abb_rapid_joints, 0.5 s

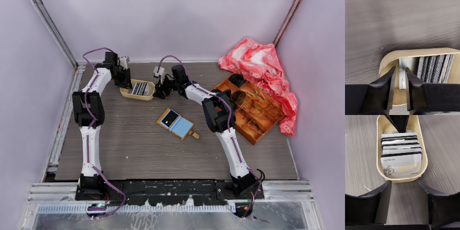R joints 27 144 110 2 -43 -23, 511 72 42, 24 89 -40, 96 -27 -1, 50. L joints -4 143 124 -43 16 0, 558 225 26, 43 -31 -85, -19 -95 26, 19. Camera -158 -29 966, 49 1 -87, -1 -100 -2
T_ROB_R: MoveAbsJ [26.8,144.0,109.9,1.6,-42.6,-22.9], vmax, fine, tool0;
T_ROB_R: g_MoveTo 50.0;
T_ROB_L: MoveAbsJ [-3.5,143.1,123.9,-43.0,16.5,-0.1], vmax, fine, tool0;
T_ROB_L: g_MoveTo 19.2;

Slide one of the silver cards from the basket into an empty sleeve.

T_ROB_L: MoveAbsJ [-3.2,141.8,122.5,-42.1,17.3,-0.1], vmax, fine, tool0;
T_ROB_L: g_MoveTo 19.4;
